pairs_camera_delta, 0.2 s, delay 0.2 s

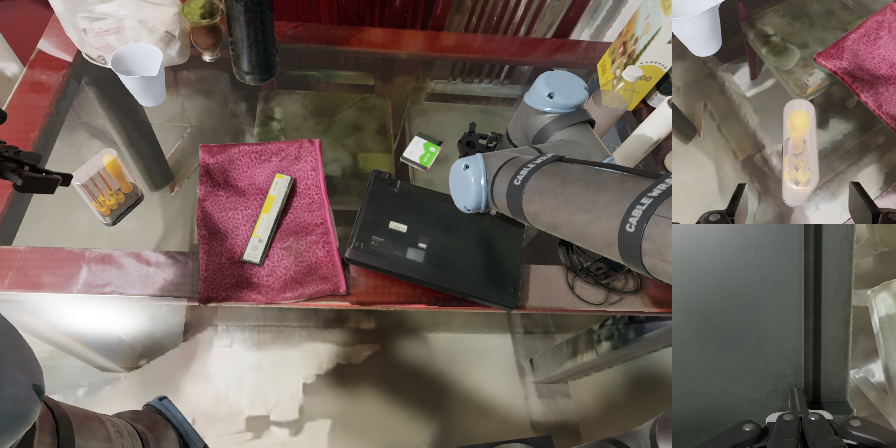R 296 -29 867, -6 51 86, 29 -82 50, 0. L -460 -88 692, 26 0 97, 84 50 -23, 70. Camera 762, 6 -50 -86

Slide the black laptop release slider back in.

R: position x=-7 y=-2 z=+1 rotation rx=+0.0 ry=+0.1 rz=-0.2 grip=+1 | L: grip=-1
